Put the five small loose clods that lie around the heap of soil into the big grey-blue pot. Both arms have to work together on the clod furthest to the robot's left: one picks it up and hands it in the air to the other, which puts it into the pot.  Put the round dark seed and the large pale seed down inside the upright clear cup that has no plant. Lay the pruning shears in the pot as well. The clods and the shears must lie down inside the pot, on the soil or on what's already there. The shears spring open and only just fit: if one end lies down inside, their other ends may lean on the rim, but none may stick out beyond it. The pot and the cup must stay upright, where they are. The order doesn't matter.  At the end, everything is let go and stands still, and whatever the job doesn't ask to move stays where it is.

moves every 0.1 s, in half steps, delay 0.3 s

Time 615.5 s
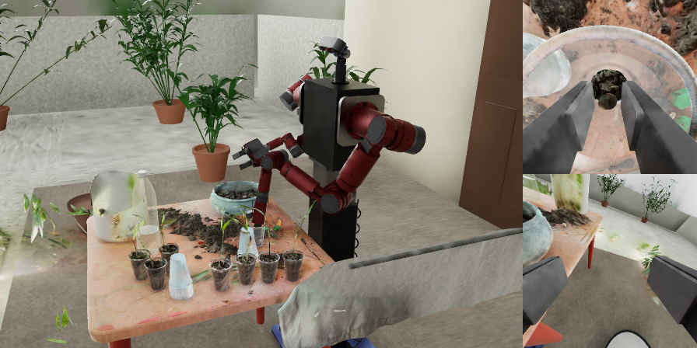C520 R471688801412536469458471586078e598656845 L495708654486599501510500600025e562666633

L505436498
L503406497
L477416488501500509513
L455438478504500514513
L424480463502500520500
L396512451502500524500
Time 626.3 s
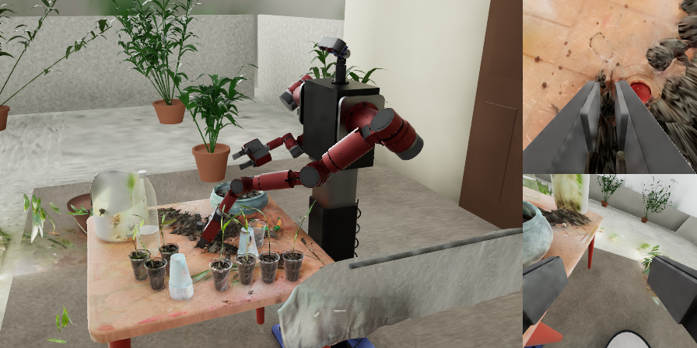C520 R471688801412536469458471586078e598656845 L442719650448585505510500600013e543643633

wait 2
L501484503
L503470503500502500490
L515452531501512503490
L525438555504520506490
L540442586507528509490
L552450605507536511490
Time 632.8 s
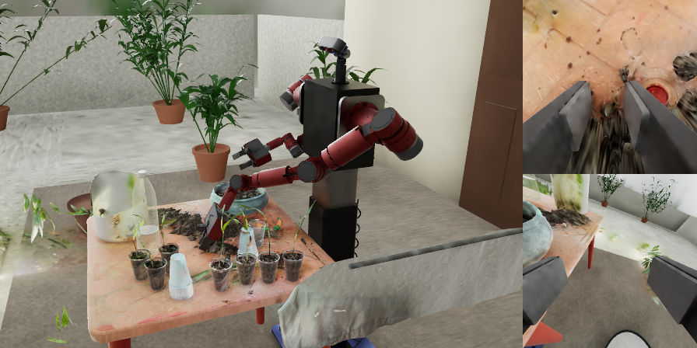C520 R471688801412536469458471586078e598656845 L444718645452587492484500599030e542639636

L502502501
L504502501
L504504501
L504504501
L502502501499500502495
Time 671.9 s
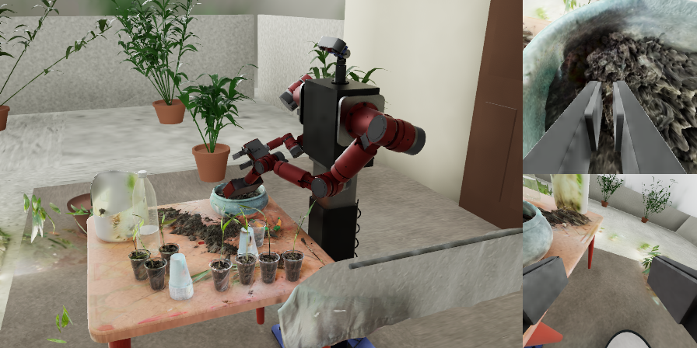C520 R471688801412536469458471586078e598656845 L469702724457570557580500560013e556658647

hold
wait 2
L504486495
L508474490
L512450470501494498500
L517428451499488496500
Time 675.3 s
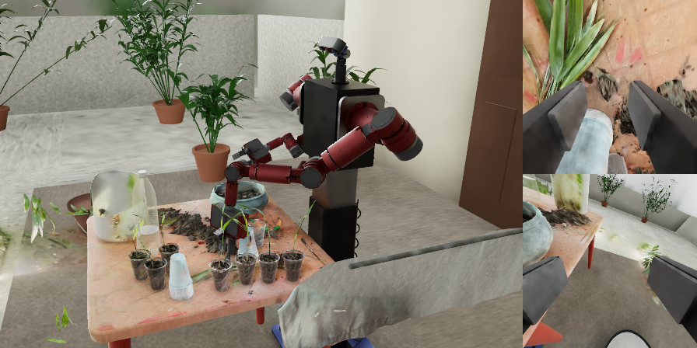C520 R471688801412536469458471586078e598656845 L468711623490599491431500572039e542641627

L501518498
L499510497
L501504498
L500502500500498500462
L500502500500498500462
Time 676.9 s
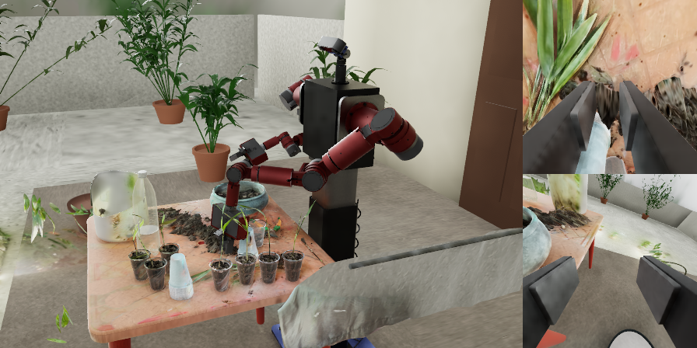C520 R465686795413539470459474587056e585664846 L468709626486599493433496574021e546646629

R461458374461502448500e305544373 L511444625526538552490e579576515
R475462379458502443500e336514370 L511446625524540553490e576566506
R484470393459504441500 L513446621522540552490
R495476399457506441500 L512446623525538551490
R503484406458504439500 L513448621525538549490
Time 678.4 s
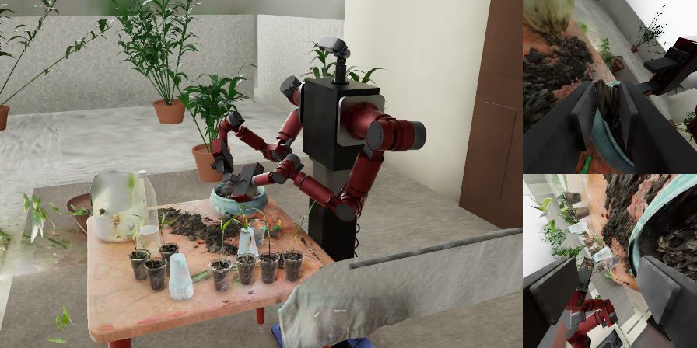C520 R460676720507547412537581546056e515672794 L467676693432538563532438571021e577676636

R511498455478502460500
R507498473486500478500
R502500488493500489500
hold
hold
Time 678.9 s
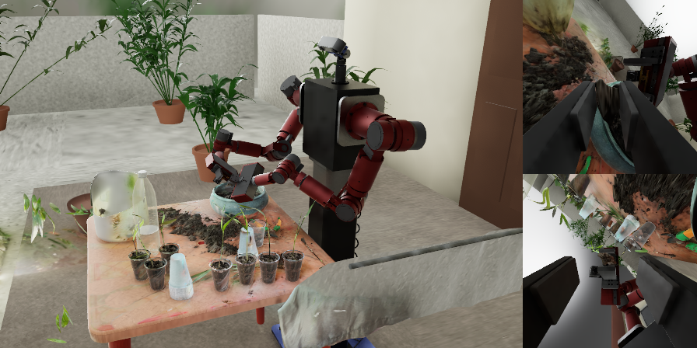C520 R464676705518513403573565523055e517671787 L467676693432538563532438571021e577676636

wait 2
R503502484
R505506468
R510508455
R511508449
R511504457
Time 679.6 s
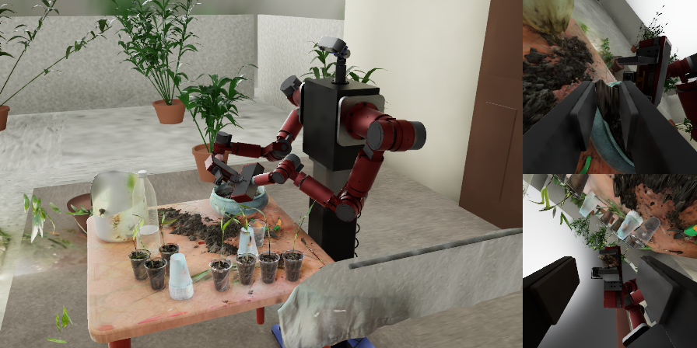C520 R464677702519511402575563521055e517670786 L467676693432538563532438571021e577676636

R509502469
R504502482500500500460
R502500494500500500460
R501500498500500500462
R502500501500500500473e497502509
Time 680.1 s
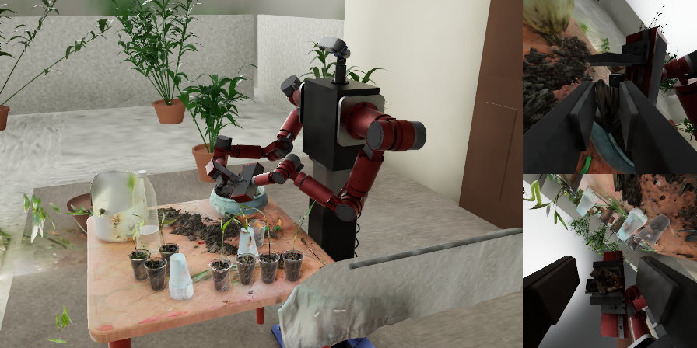C520 R466678692519511402575562521047e517668782 L467676693432538563532438571021e577676636

R502500501500498500473e497502509
R502502501502498501473
hold
hold
hold
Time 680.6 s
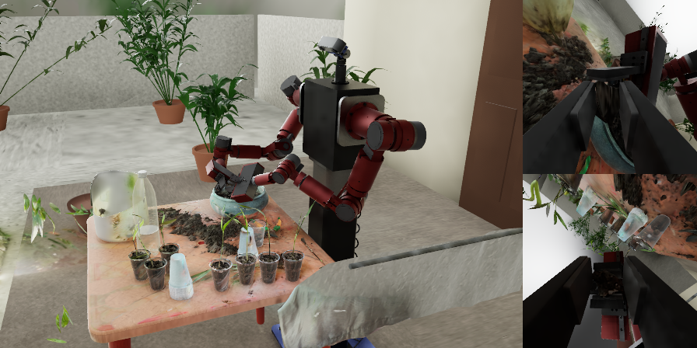C520 R466678691519511402575563521029e516668783 L467676693432538563532437571021e577676636

hold
L501500498500500500518
L501498498500500500518
L500500500500500500511
hold
L510494491
L519490481498500499500
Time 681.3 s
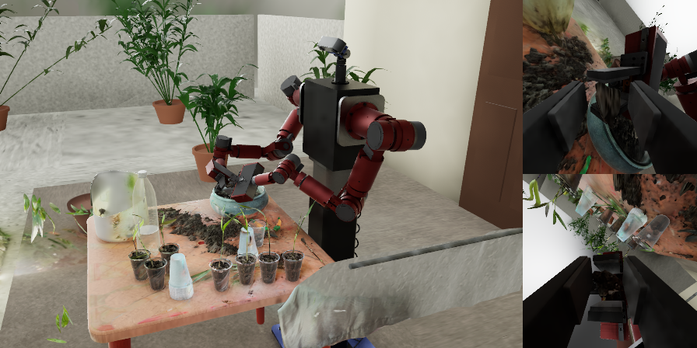C520 R466678691519511402575563522029e516668783 L467676693432537563532437571039e577676636

L520484448489498496500
L518478419482498492500
R504502506504496506490 L493478394470496489500
R509506512508492513490e490504516 L469484377458496485500
R514512526520484528490e484502522 L454482372455496484500
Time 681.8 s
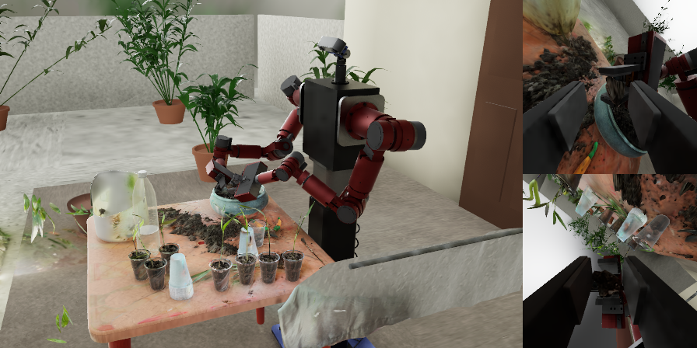C520 R466678691519511402575563522029e516668783 L471673685433543561530441575039e576675632

R522520540533478539490 L447482371453496484500
R525518545537474547490 L447484371451496483500
R527520550540470550490 L447482371451496483500
R527520550542470551490 L454484391458496485500
R525520549541468552490 L460484408466496488500
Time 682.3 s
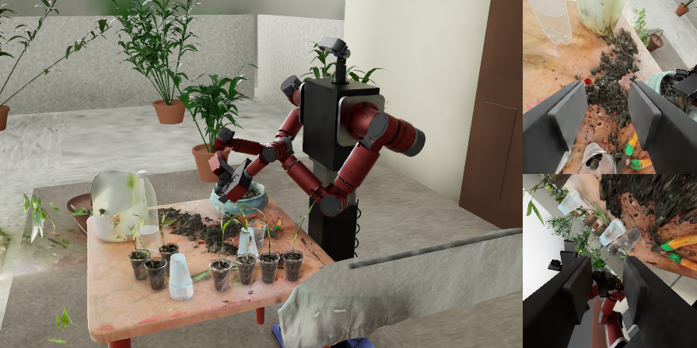C520 R471681698527535410554572544029e513668786 L463671653442573536520470593039e558660616

R527520550539468552490 L475490438477498492500
R527518550539468552490 L485492463487498495500
R528520548539468552490 L493496483494498498500
R528522548540468550490 L498498495
R529526550542468551490
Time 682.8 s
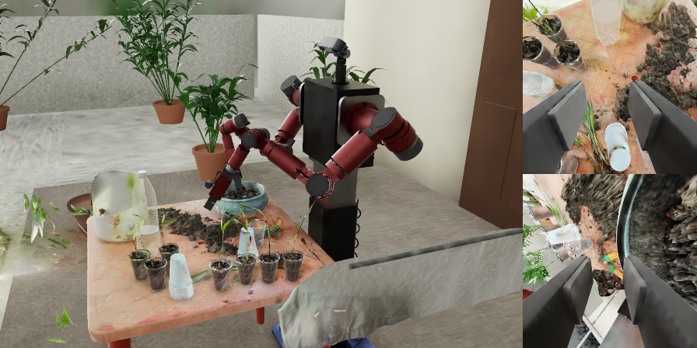C520 R479687712522578441501560580029e511666787 L453669629450586509515498599039e545642608

R527530550541468552490
R523540542535472544490
R519550536532476537490
R512544521518486521490
R504534508506494506490
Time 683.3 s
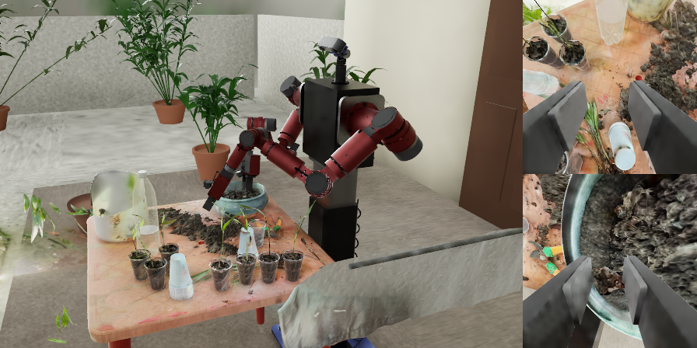C520 R485694725491597477457517589029e514667788 L453669628451587508515500599039e545640608

R499518504502498501514
R499506502502500501511
R500502500500500500506
hold
hold
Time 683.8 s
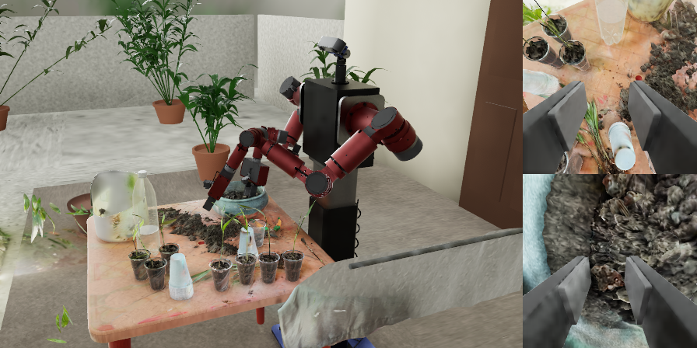C520 R487702728480597487448500585037e517670792 L453669628451587508515500599039e545640608

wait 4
R496486499
R491474497
R457462477498502506490
R427454460497502508490
R401452449495502507500
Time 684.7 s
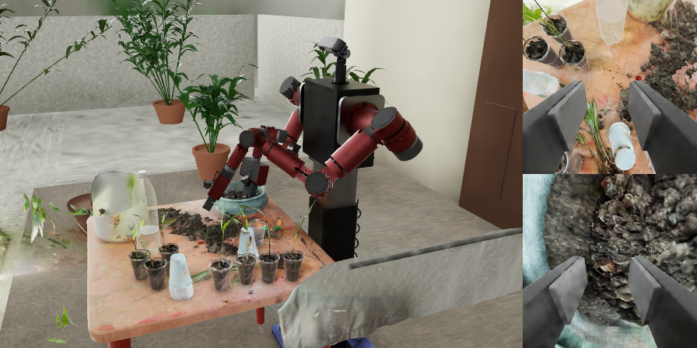C520 R487701729480597487448500585040e515668791 L453669628451587508515500599039e545640608

R385456441495504509500
R383466442497504509500
R386476443497502509500
R406514454495502507500e484456467
R428548464498502506500e502474471
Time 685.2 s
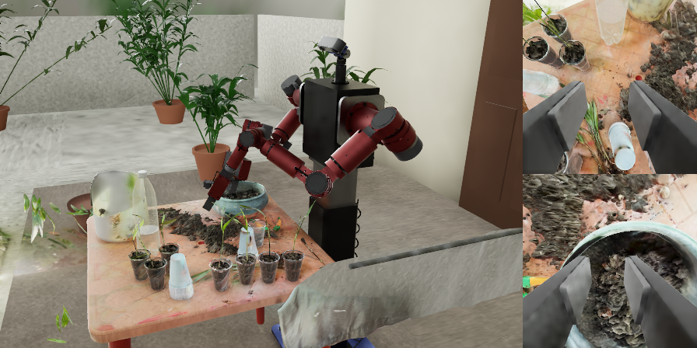C520 R464691716474595485450500586031e504657782 L453669628451587508515500599039e545640608

R459576477
R474586489
R489568496
R496542499
R498520499
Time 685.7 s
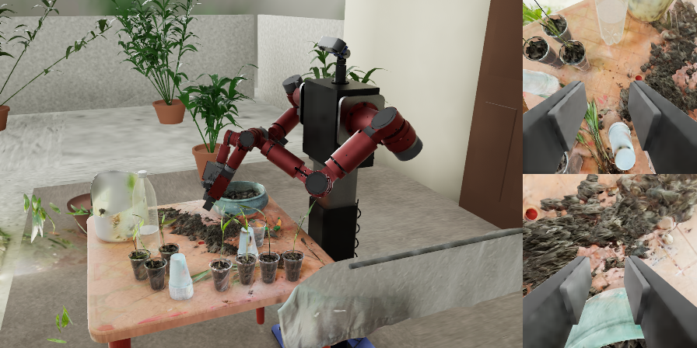C520 R444701706469593482450500587031e500648775 L453669628451587508515500599039e545640608

R500504500
hold
hold
hold
R502518501
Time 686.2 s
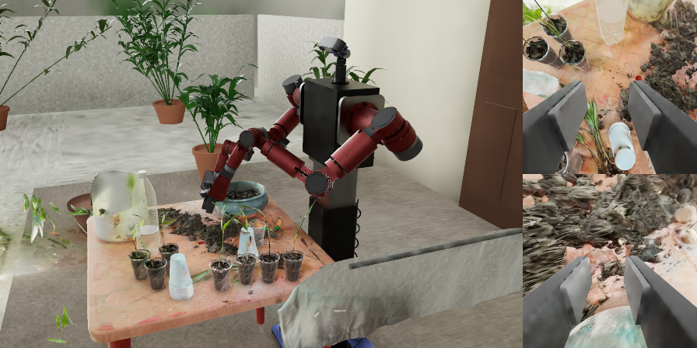C520 R443709706469594483451500587031e502648774 L453669628451587508515500599039e545640608

R503534503
R503538503
R499536502499502497500
R498528499
R498520499
R500510500
R502504501
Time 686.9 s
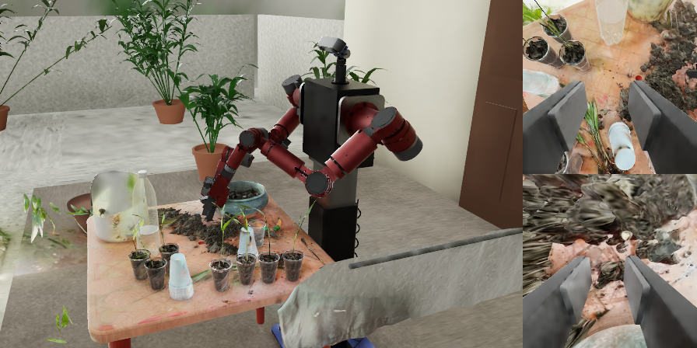C520 R443717706470594482451501587031e504649773 L453669628451587508515500599039e545640608

hold
hold
R500502500
R498504499
R496504499
R500500500
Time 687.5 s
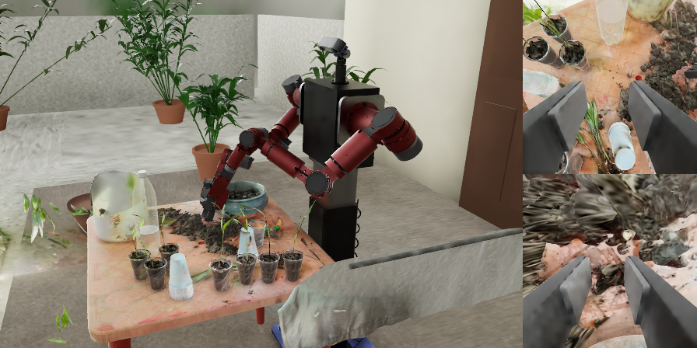C520 R442718705469594482451500587031e504648772 L453669628451587508515500599039e545640608

R500500500
hold
hold
hold
R498500499
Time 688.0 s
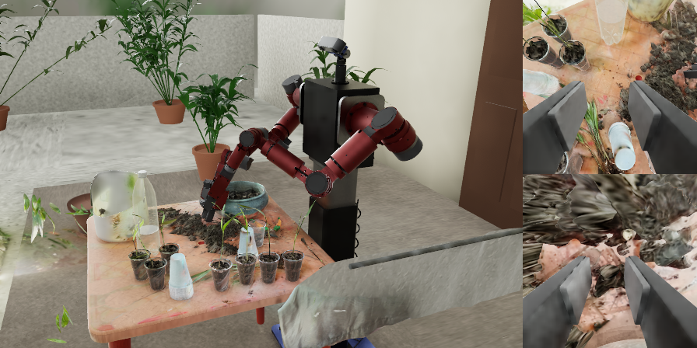C520 R442719705470594482451501587031e504648772 L453669628451587508515500599039e545640608

R497500497
R497500497
R496500499
R496502499
hold
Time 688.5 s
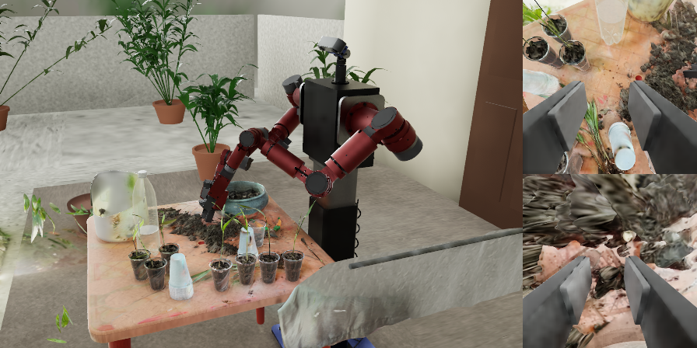C520 R442719705470594482451501587031e504647771 L453669628451587508515500599039e545640608

hold
hold
hold
hold
R500500500500500500470
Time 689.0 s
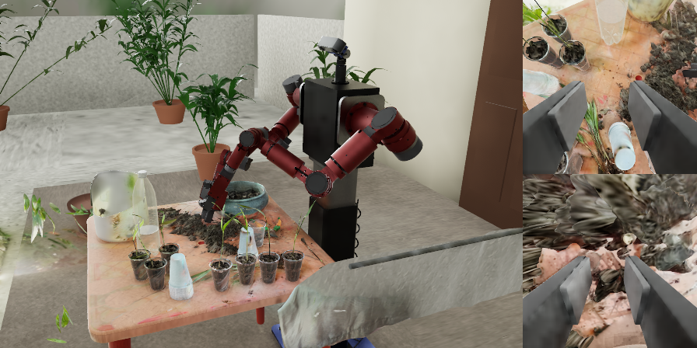C520 R441719705470594483451501587031e505646770 L453669628451587508515500599039e545640608

R500500500500500500470
R500500500500500500486
R500500500500500500487
R500500500500500500487
R500500500500500500487
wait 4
R500486500
R500472500
R498438499
R498410499
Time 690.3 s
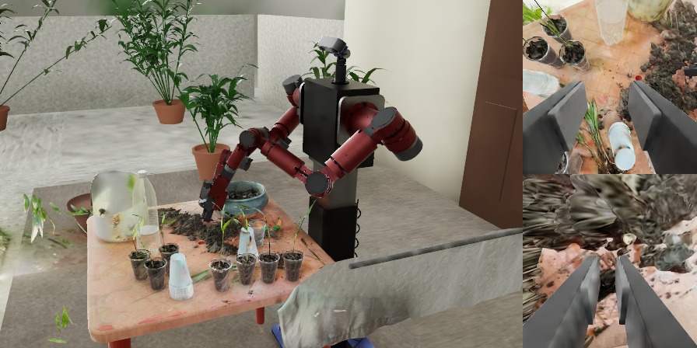C520 R441719705470594483451501587014e504646770 L453669628451587508515500599039e545640608

R497394501
R499388504
R515418524500500500490
R532448543501498498490
R553486572502498494490
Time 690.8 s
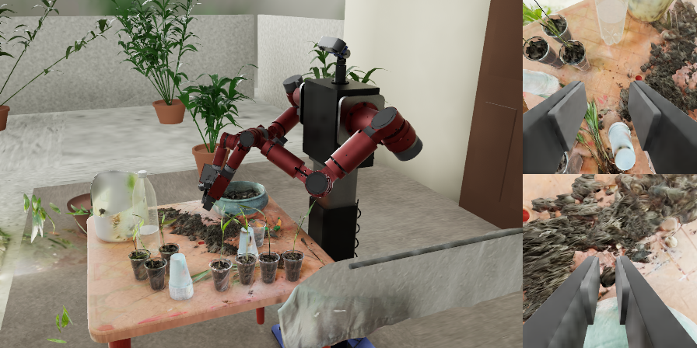C520 R442698706470594483451500587014e500645774 L453669628451587508515500599039e545640608

R568508591502498494490
R576520603502498494490
R579522606503500492490
R578522604503498492490e555568555
R575522600505498493490e560562553
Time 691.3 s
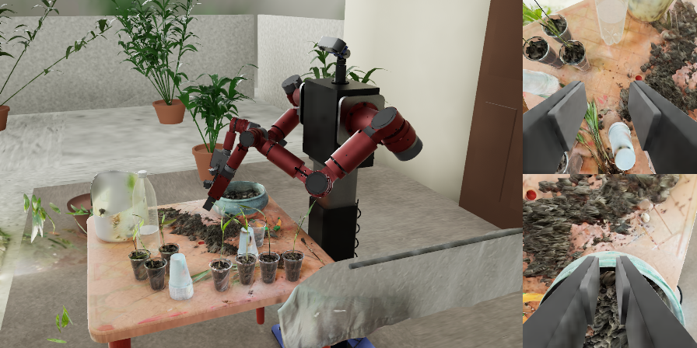C520 R455690723473595484449500586015e500655785 L453669628451587508515500599039e545640608

R561538574502500494490
R539552552501498496490
R519548530
R505538510
R501520503501500498514
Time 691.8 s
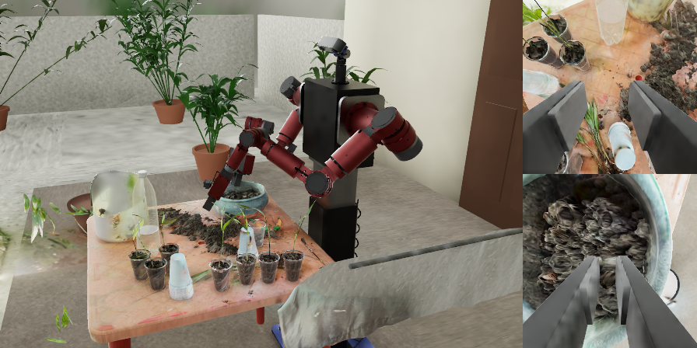C520 R472697746478597486448500586015e512671800 L453669628451587508515500599039e545640608

R501506503500500500510
hold
hold
hold
hold
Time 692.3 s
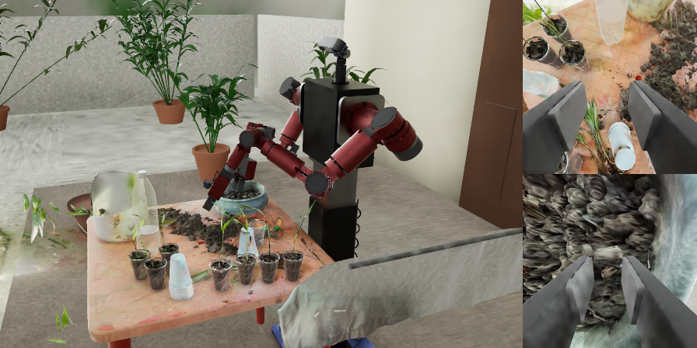C520 R474703749479597487448500585026e515674805 L453669628451587508515500599039e545640608

R500488500
R502474501
R483452494497498501508
R464438487496494505508
R427450472492488512500
R397468462488482515500
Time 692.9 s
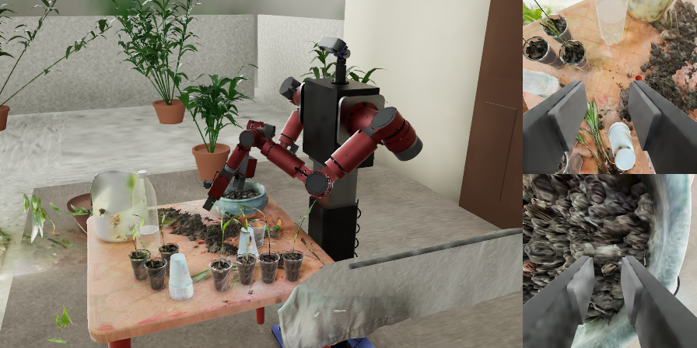C520 R474699749479597487447500585028e514673804 L453669628451587508515500599039e545640608

R382482463489482513500
R376492461488482515500
R376498461488482515500
R376504461489482513500e440448519
R394526463492486512500e452454517
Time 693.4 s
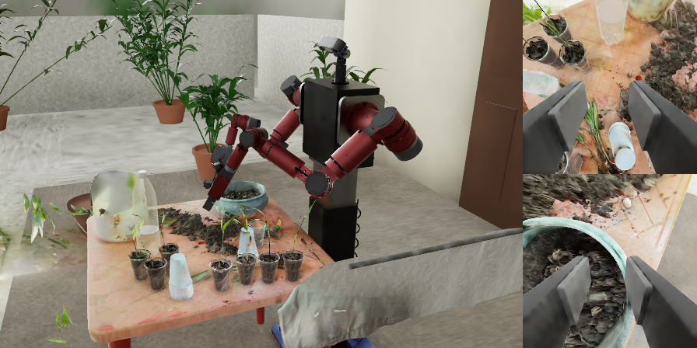C520 R450690739472593474435502576033e500664803 L453669628451587508515500599039e545640608

R409548475496490511500
R443566476498494506500
R455574489501498504500
R478558490e485476501
R487538500
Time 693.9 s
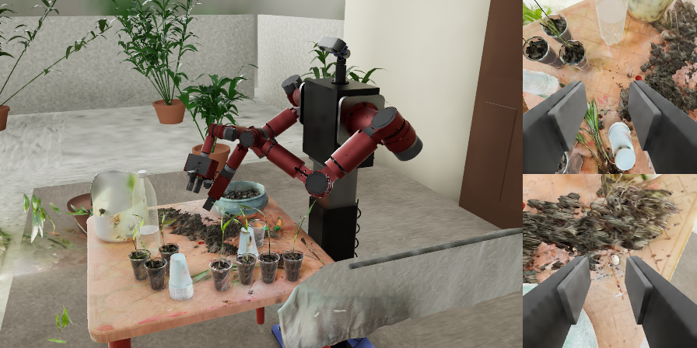C520 R424698728467586461425501566033e489654806 L453669628451587508515500599039e545640608

R496518501
R500504500
hold
hold
R497518497
